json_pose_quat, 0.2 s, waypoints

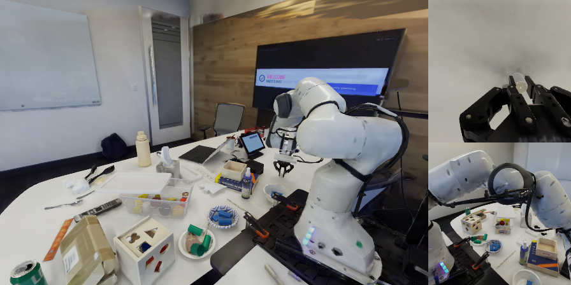R 403 -563 30, 0 0 -100, 93 37 0, 23. Camera -94 563 658, 68 -65 -34, -68 -73 3
{"arm": {"position": [0.403, -0.563, 0.030], "rotation": [0.000, 0.563, 0.826, 0.000], "gripper": 0.023}}

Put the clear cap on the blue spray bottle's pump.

{"arm": {"position": [0.404, -0.538, 0.086], "rotation": [-0.004, 0.543, 0.840, 0.000], "gripper": 0.000}}
